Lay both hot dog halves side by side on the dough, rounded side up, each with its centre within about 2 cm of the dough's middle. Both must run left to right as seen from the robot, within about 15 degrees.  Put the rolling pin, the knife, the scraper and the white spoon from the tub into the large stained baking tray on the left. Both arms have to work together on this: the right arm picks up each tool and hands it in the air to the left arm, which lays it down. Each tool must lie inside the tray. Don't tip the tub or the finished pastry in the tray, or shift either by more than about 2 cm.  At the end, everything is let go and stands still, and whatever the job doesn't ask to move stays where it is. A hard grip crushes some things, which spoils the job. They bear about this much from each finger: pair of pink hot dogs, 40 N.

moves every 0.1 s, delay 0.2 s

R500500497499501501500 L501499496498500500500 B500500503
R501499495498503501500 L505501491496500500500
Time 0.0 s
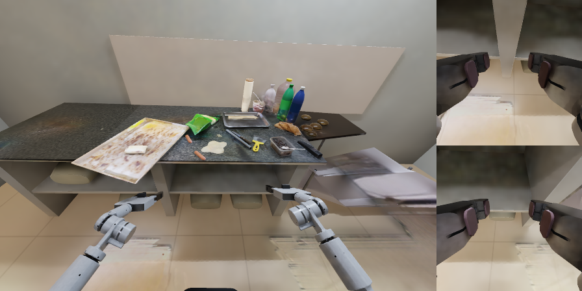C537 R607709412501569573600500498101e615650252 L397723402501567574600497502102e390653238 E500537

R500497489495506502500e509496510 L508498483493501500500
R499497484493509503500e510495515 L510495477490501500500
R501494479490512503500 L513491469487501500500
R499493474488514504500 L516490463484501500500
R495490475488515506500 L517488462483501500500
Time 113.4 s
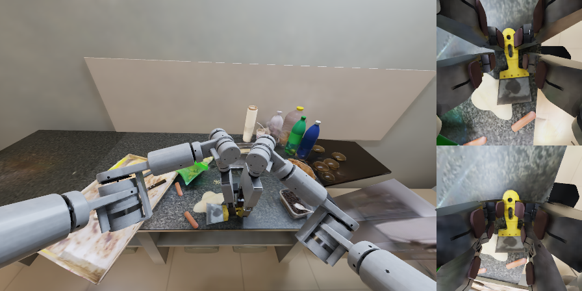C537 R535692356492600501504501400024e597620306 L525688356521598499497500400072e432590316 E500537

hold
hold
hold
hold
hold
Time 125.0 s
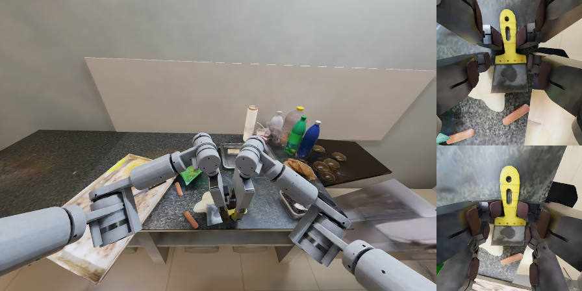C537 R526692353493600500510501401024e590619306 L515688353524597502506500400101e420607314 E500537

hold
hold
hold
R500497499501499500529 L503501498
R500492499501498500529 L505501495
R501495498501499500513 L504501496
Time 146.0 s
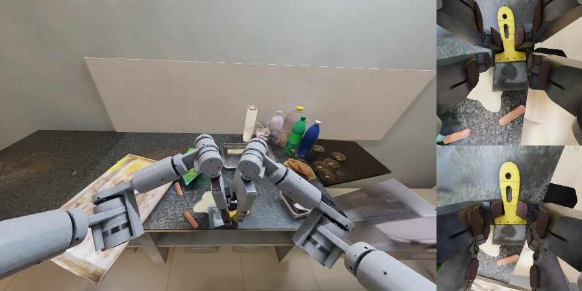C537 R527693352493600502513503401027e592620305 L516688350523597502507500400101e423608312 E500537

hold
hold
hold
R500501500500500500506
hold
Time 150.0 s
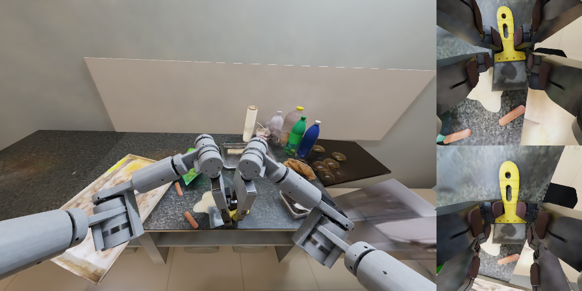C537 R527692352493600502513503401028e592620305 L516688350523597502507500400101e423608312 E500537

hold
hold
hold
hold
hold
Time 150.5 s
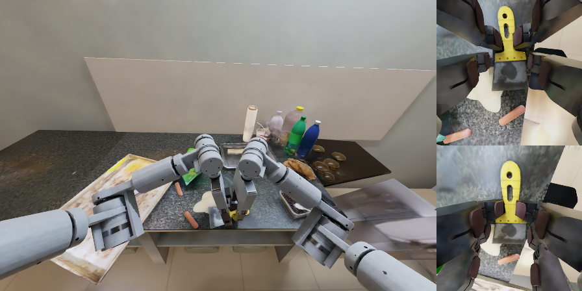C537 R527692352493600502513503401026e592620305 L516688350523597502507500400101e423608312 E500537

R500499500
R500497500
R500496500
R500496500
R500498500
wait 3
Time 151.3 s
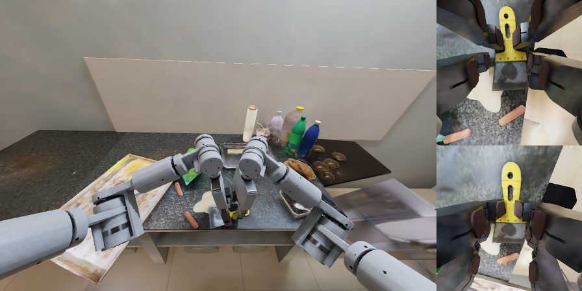C537 R527691351493600501513502401028e592619306 L516688350523597502507500400101e423608312 E500537

hold
hold
hold
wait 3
R503501500500499500525
R506502500500498500525
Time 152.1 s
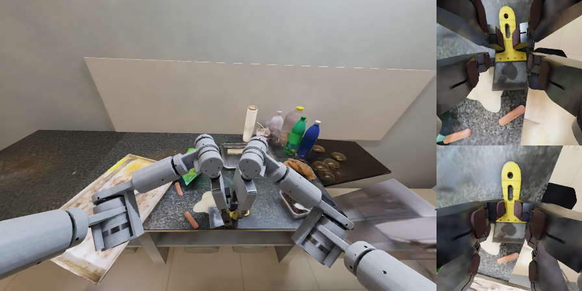C537 R527691351493600501513502401027e593619306 L516688350523597502507500400101e423608312 E500537

R506503500500497500509
R507503500499497500500
R504502500
hold
hold
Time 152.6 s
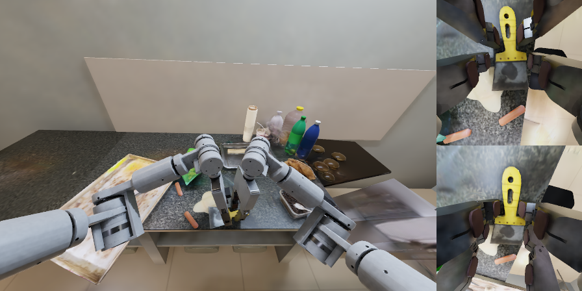C537 R529692351493600500517502402052e594620306 L516688350523597502507500400101e423608312 E500537

hold
R500501498
R500501497
R500502498
R500503500
R500504500
R501504500
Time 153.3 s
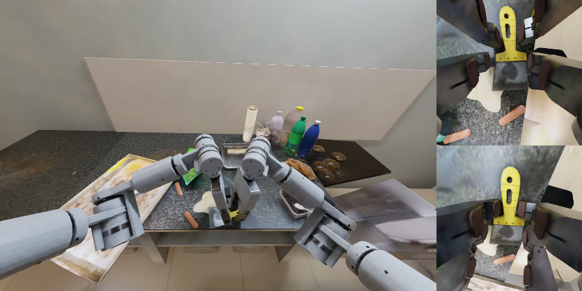C537 R529692351492600500518502402052e594620305 L516688350523597502507500400101e423608312 E500537

R500502500
hold
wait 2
R500502500500500500485
R500502500500500500485
R501502500500500500507
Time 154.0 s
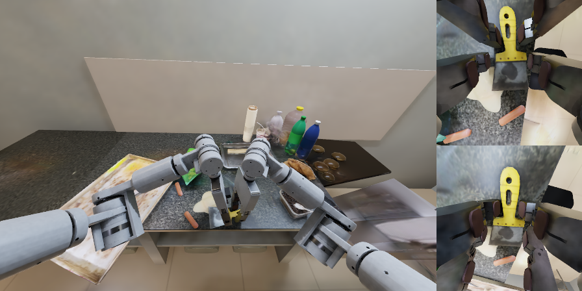C537 R529693351492600500517502402040e595620305 L516688350523597502507500400101e423608312 E500537

hold
hold
hold
hold
hold
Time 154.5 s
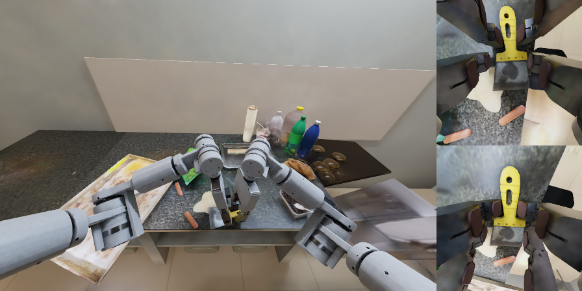C537 R529693351492600500517502402037e595621305 L516688350523597502507500400101e423608312 E500537

hold
hold
R500501500500500500496
R500502500
R500501500500500500509
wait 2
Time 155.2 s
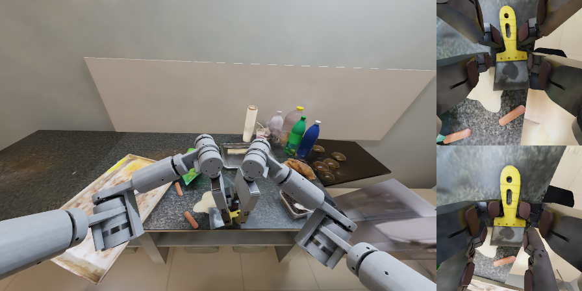C537 R529694351492600500517502402034e595621305 L516688350523597502507500400101e423608312 E500537

R500501500500500500506
hold
R500501500500500500505
hold
hold
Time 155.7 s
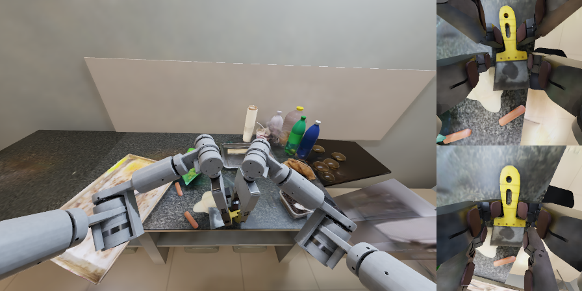C537 R529694351492600500517502402034e595621305 L516688350523597502507500400101e423608312 E500537

hold
hold
R500501500500500500505
hold
R500500500500500500506
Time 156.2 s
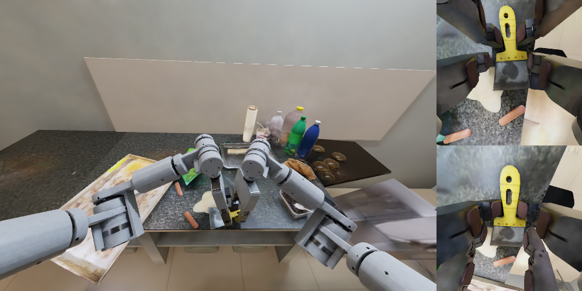C537 R529694351492600500517502402032e595621305 L516688350523597502507500400101e423608312 E500537

hold
hold
hold
hold
R500501500500500500505
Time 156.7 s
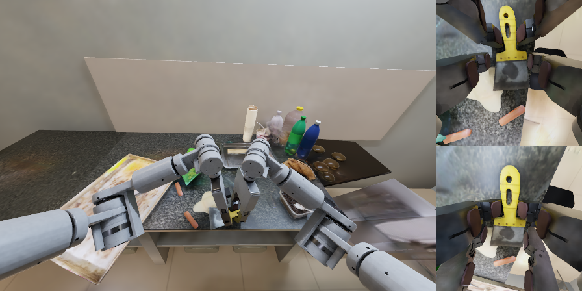C537 R529694351492600501517502402031e595621305 L516688350523597502507500400101e423608312 E500537

hold
R500500499500500500506
hold
hold
hold
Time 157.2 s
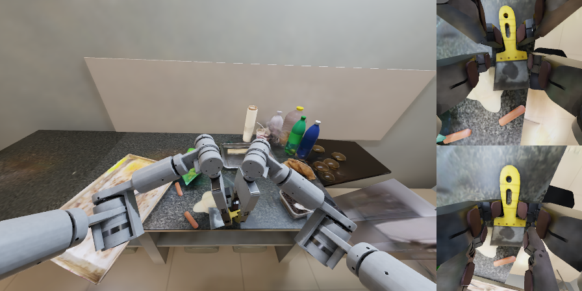C537 R529694351492600501517502402033e595621305 L516688350523597502507500400101e423608312 E500537

R500501500500500500494
R500501500500500500493
hold
hold
hold
R500501500500500500506
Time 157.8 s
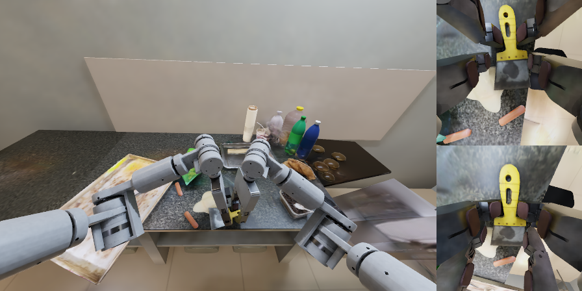C537 R529694351492600501517502402024e595621305 L516688350523597502507500400101e423608312 E500537

hold
hold
hold
hold
R500500500500500499505
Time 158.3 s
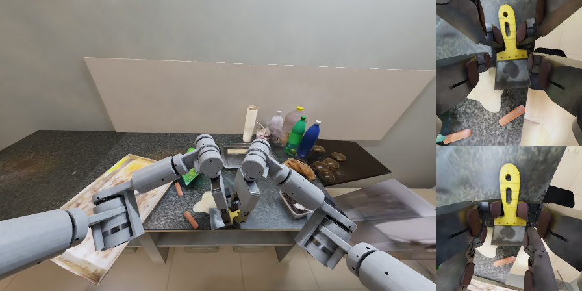C537 R529694351492600501517502402023e595621305 L516688350523597502507500400101e423608312 E500537

hold
hold
hold
hold
R500501500500500500506
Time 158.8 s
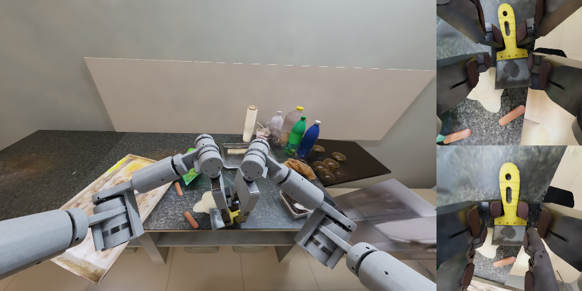C537 R529694351493600501518502402023e595621305 L516688350523597502507500400101e423608312 E500537

hold
hold
hold
hold
hold
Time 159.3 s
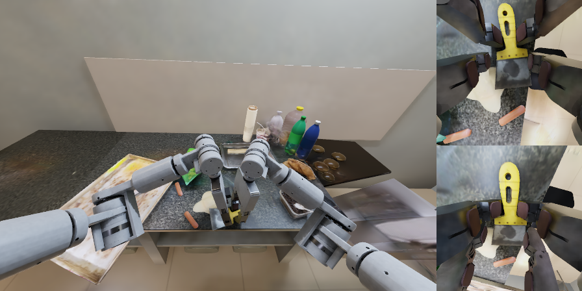C537 R529694351493600501518502402023e595621305 L516688350523597502507500400101e423608312 E500537

hold
R500500500500500500505
hold
R500500500
hold
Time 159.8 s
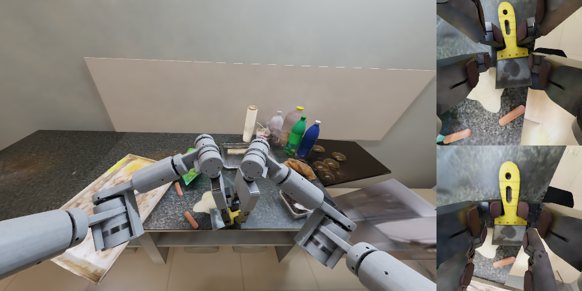C537 R529693351493600501518502402024e594620305 L516688350523597502507500400101e423608312 E500537

hold
R500500500500499500505
hold
hold
hold
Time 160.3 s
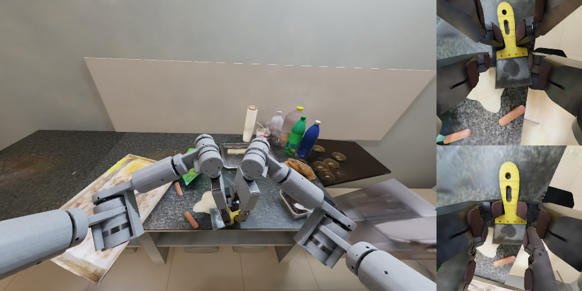C537 R529693351493600501518502402023e594620305 L516688350523597502507500400101e423608312 E500537

hold
R500501500500500500505
hold
hold
hold
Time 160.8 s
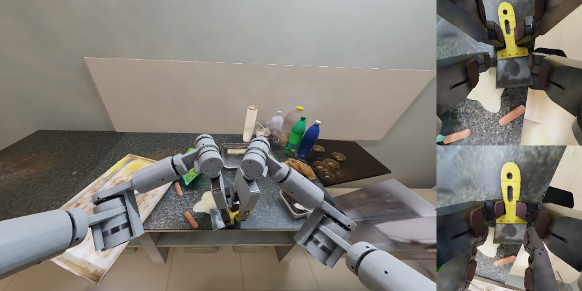C537 R529692351493600501518502402024e594620305 L516688350523597502507500400101e423608312 E500537

R500498500
R500496500
R500495500
R500495500
R500497500
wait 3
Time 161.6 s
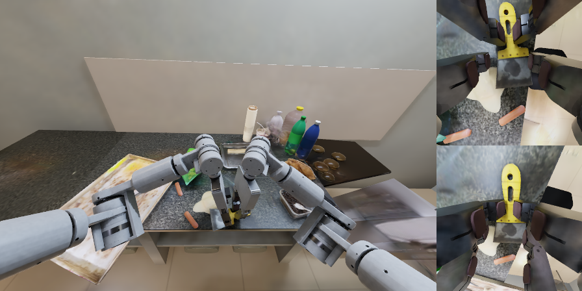C537 R530691351493600501518502402024e594619306 L516688350523597502507500400101e423608312 E500537

R500500500500500500540 L498498501500500500460
R500500500500500500540 L495496501500500500460
R502495500500500500540 L489491502
R505490500500500500537 L483487503500500500494
R508486501500503500521 L474485506
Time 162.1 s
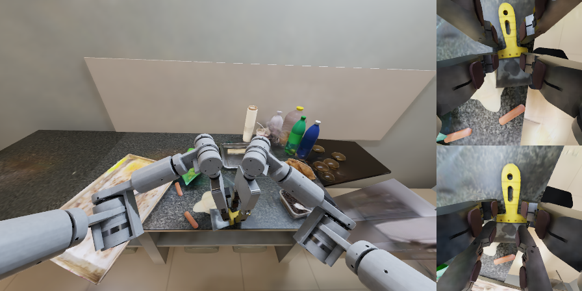C537 R530690351493600500518502402077e594619306 L515686350524597502506500400057e420608313 E500537

R509483501500506500505 L468485507500500500510
R509485502500517500500 L459487509500501501500
R508488502500527500500 L454489510500502501505
R507489502500533501500 L452489511
R506488501499537501500 L452489510500502500500
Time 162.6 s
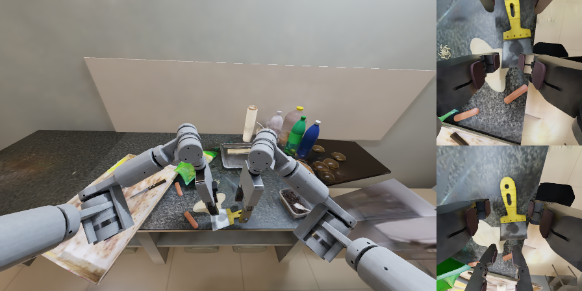C537 R535682352494600502493502400098e593618307 L496679353523597501504500400055e409608315 E500537

R503490500499537501500 L455490509500502500506
R499492499500537501500 L459491509
R496495498500537500500 L467493507500501500500
R493497498500537500500 L473494506500501500506
R492499497500537501500 L483496504e492502498
